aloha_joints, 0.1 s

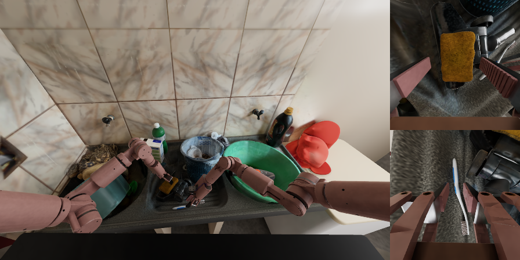R joints -55 102 70 -44 42 68 -68, 364 33 68, -15 50 -86, 99 7 -13, 26. L joints -114 -104 114 -80 -15 89 -11, 473 165 98, 3 -28 -96, -53 -82 22, 81. Torso joints 252. Base. Camera 56 -1 824, 77 0 -63, 0 -100 0
[-1.985, -1.815, 1.985, -1.404, -0.265, 1.559, -0.199, 1.00, -0.957, 1.776, 1.222, -0.767, 0.731, 1.191, -1.185, 0.32, 0.252, 0.000, 0.000, 0.000]

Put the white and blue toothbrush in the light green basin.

[-1.984, -1.825, 1.991, -1.334, -0.258, 1.493, -0.188, 1.00, -0.939, 1.818, 1.249, -0.656, 0.701, 1.114, -1.197, 0.32, 0.252, 0.000, 0.000, 0.000]
